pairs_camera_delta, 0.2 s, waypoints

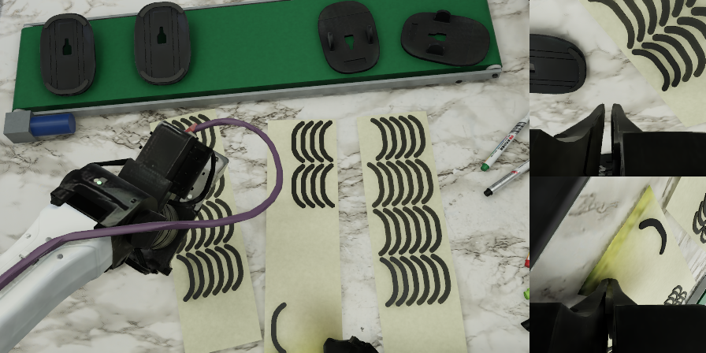R 83 224 809, -54 4 84, -61 -70 -36, 0. L -146 94 812, 0 11 99, 87 50 -6, 9. Camera 852, -9 -38 -92

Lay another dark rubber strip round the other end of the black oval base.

R: position x=+7 y=+6 z=+5 rotation rx=-1.5 ry=+1.9 rz=-0.6 | L: position x=+35 y=+19 z=-18 rotation rx=-4.8 ry=-0.3 rz=-9.8 grip=-1
